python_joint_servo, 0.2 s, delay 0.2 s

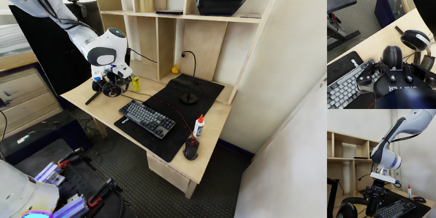R joints -8 15 24 -128 30 142 23, 514 218 145, -5 42 -91, 55 77 32, 55. Camera 161 -418 555, 62 45 -65, 58 -81 -1
arm.servo_j([-0.140, 0.262, 0.421, -2.241, 0.522, 2.482, 0.399])
arm.gripper.move(0.055)

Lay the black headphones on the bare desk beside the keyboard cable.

arm.servo_j([-0.084, 0.298, 0.459, -2.337, 0.622, 2.671, 0.440])
arm.gripper.move(0.015)
